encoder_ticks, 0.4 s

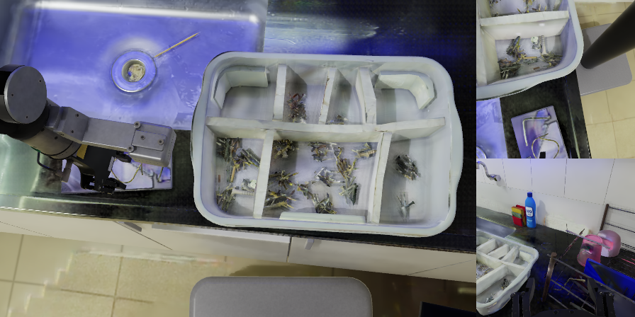R joints -50 29 92 -125 54 42 66, 255 -422 251, 90 37 -25, 39 -92 2, 70. L joints -131 67 129 -113 -32 27 -78, 333 229 82, -7 -22 -97, -98 19 3, 33. Camera 150 -4 867, 25 7 -97, 2 -100 -7
1481,2379,3098,622,2661,2529,2795,70,560,2811,3515,759,1682,2353,1159,33

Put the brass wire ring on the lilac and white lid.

done
